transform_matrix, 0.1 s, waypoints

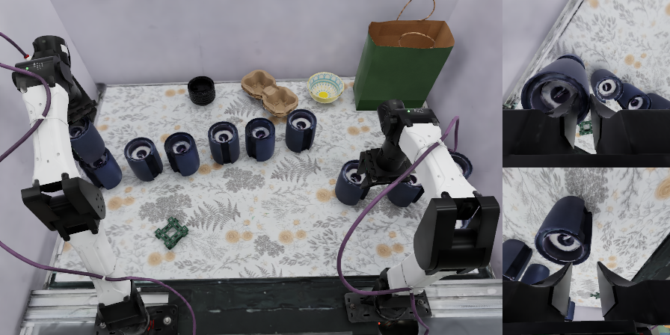R 282 -284 144, 8 -4 -100, -100 0 -8, 35. L 439 408 260, 45 26 -85, 58 -81 6, 17. Camera -178 11 952, 54 -1 -84, -6 -100 -3
right matrix: -0.005 -0.997 0.081 0.282 -0.999 0.002 -0.039 -0.284 0.039 -0.081 -0.996 0.144; gripper: 0.035
left matrix: 0.679 0.578 0.453 0.439 0.522 -0.813 0.256 0.408 0.517 0.062 -0.854 0.260; gripper: 0.017

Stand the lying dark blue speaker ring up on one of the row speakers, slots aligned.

right matrix: -0.002 -1.000 0.005 0.284 -0.999 0.002 -0.039 -0.280 0.039 -0.005 -0.999 0.123
left matrix: 0.682 0.572 0.456 0.444 0.516 -0.818 0.254 0.408 0.518 0.062 -0.853 0.239; gripper: 0.000
